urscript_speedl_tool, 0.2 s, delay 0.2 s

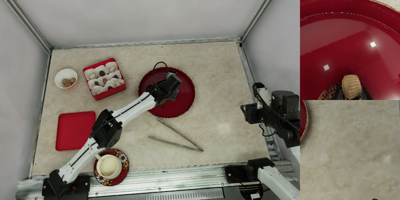R 398 720 280, -10 78 62, 99 1 15, 43. L 103 906 451, 28 79 54, 93 -10 -34, 21. Camera 927, 0 92 40, 100 0 0

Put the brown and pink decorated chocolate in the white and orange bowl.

speedl(in_tool([0.000, 0.000, 0.000, 0.00, 0.00, 0.00]), a=5) # right
rq_move(132) # right
speedl(in_tool([0.127, -0.079, -0.160, -0.03, 0.19, -0.10]), a=5) # left
rq_move(206) # left
